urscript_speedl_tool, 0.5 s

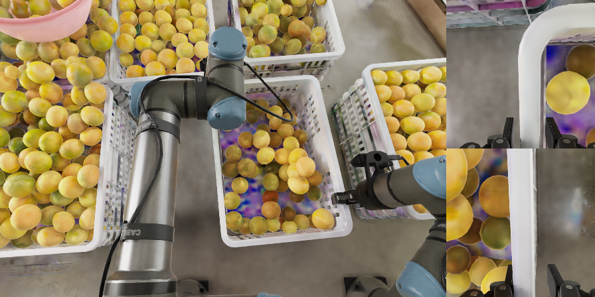R 341 711 65, -13 99 -2, 99 13 8, 34. L -27 706 323, -12 99 -3, 99 12 8, 35. Camera 958, 1 96 29, 100 -1 0

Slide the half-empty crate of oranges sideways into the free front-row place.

speedl(in_tool([0.000, -0.033, -0.013, 0.03, 0.02, -0.02]), a=5) # right
rq_move(155) # right
speedl(in_tool([0.000, -0.024, -0.012, 0.05, 0.03, -0.04]), a=5) # left
rq_move(155) # left
